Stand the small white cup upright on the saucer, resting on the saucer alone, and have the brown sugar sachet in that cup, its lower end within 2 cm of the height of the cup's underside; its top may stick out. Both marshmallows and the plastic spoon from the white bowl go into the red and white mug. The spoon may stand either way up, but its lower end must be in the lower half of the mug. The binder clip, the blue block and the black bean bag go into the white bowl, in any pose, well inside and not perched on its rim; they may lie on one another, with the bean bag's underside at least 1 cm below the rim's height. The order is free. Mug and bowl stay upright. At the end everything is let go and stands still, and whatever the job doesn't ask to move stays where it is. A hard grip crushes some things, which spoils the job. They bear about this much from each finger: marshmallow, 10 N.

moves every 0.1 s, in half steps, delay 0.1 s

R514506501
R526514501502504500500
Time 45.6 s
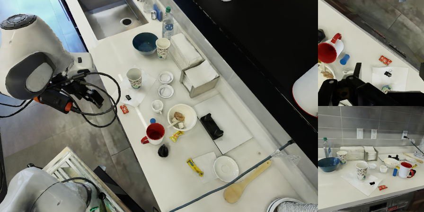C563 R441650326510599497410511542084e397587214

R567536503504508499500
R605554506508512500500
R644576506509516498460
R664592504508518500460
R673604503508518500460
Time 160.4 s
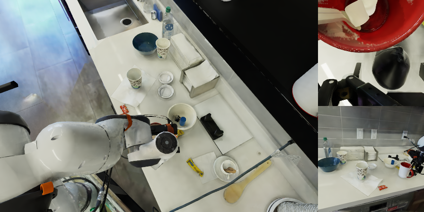C563 R510728301499599514600500507084e439579257

hold
hold
hold
hold
R498498500500500500460
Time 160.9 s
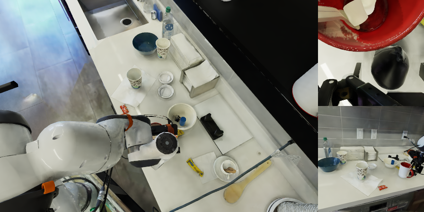C563 R510728300499599514600500507084e439579258

R498498500500500500460
R498498500500500500460
R498498500500500500460
R498498500500500500460
R498498500500500500460
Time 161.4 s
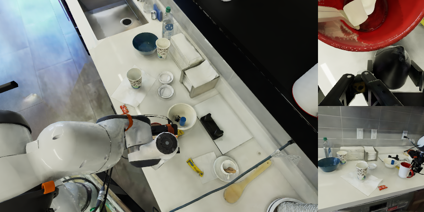C563 R510728300499599514600500507048e439579258

R498500500500500500460
R498500500500500500460
R498500500500500500460
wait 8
R498486498
R497472495
R503446494
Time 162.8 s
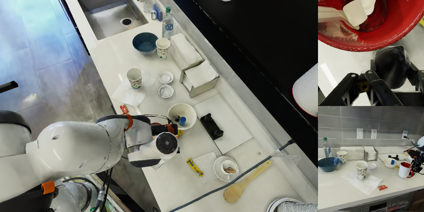C563 R510728300499599514600500507044e439579257

R508420491
R548416503500498502490
R588418517498496500490
R618426552496494499490
R631438579492492500490
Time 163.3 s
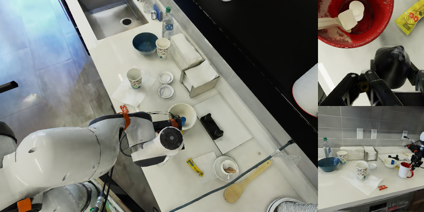C563 R517716303501599515599497510044e436578253

R621448613489490502490
R607456639487490502490
R578472662487490502490
R554482672485492501490
R526498660485492501490
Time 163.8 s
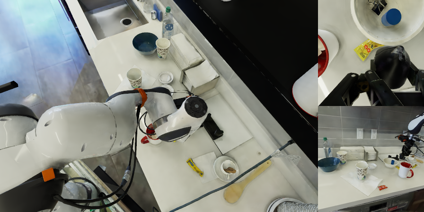C563 R534704325503599514599495516044e443581263

R509510644487494502490
R496518613490496500490
R491520588490498500490
R493518558489500502490
R495512538491500502490
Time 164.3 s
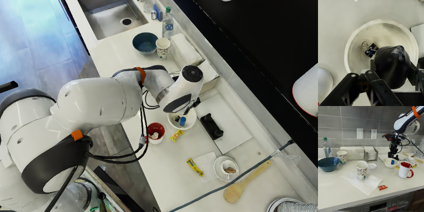C563 R533705350503599511597494522044e448586276

R502508519493502503490
R507504507493502503490
R506502501493502503490
R506502499493502503490
R504502499494502501490
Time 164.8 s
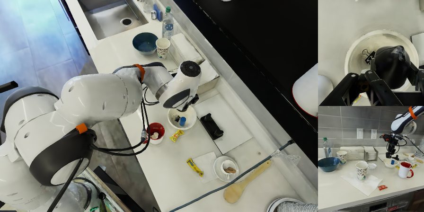C563 R532706353503599510597495523044e448588278

R504504499494502501490
R504504499
R504504501
hold
hold
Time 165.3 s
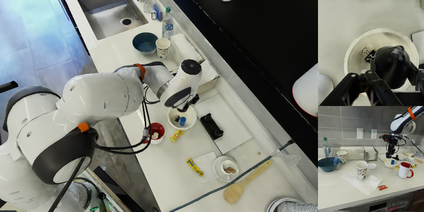C563 R533706353503600507597496522044e449588279

hold
hold
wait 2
R502514500500506498490
R504530501499512496490
R506552503499512496490
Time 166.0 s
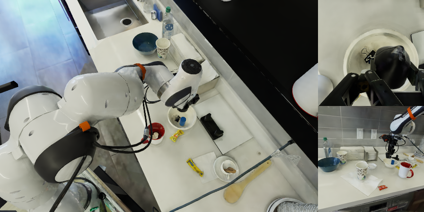C563 R533707353503600507598496520044e450589280

R507570505499508496490
R507574507501504496490
R507572507
R506558509503502494490
R506544509505502495490
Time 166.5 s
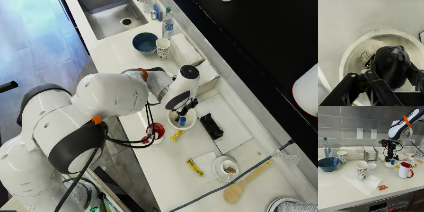C563 R533718353503600504599496517044e452592284

R506530509505502495490
R504522509505502497490
R502512509507502497490
R502506509507500497490
R504504509507500497490
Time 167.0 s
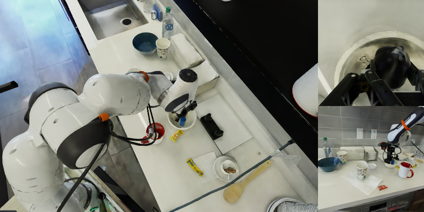C563 R534723353504600503599496516044e454595286

R502502509507502497490
R504502509507502497521
R504502509507502497521
R501504504504500499521
R498504502502500498514
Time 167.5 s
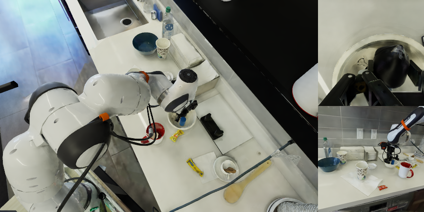C563 R534723354505600505599494515060e454595286

R496504499502498500506
R496502497
R496500499
hold
hold
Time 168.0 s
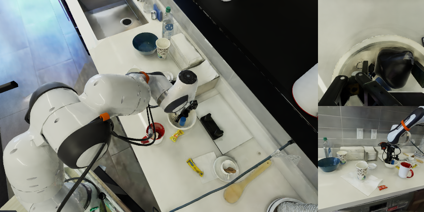C563 R534723354505600506599494515065e454595286

hold
hold
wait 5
R498484498
R498470498
R495436495
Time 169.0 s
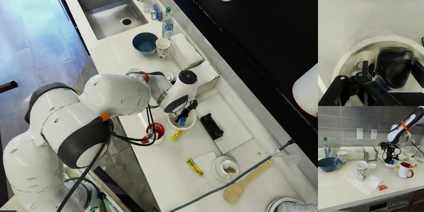C563 R534723354505600506599494516065e454594286

R492404490
R475386473498500502519
R460378455496500501519
R452394444494500499515
R447412439494502499507
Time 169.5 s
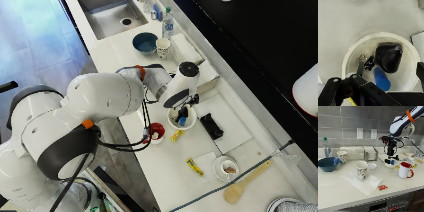C563 R532707354505600509598494517081e449589279

R456440445494504499500
R464460454494504501500
R478478465494504501500
R489490473492504500500
R496496479492504498500
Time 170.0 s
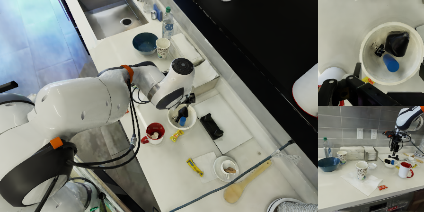C563 R526697348504599509598494518084e442583270

R499498484492504498500
R501496484492506498500
R503494486494506499500
R502494488494504499500
R502494492
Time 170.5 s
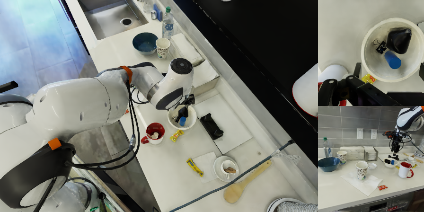C563 R525698347505600507598494517084e441582270

R501496496
hold
hold
hold
hold
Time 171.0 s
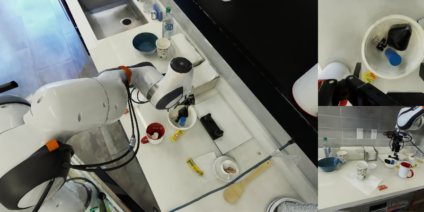C563 R525697346505600506599494516084e441582269

hold
hold
hold
hold
hold
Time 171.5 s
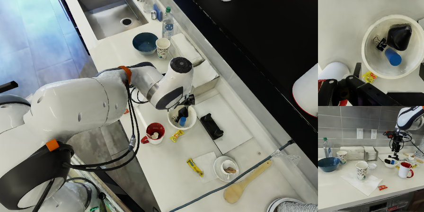C563 R525697346505600506599494516084e441582269

hold
hold
hold
hold
hold
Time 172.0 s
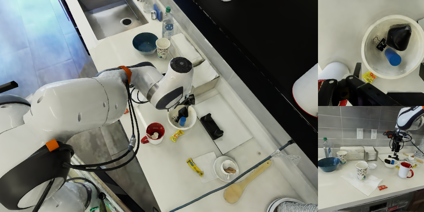C563 R525697346505600506599494516084e441582269

done
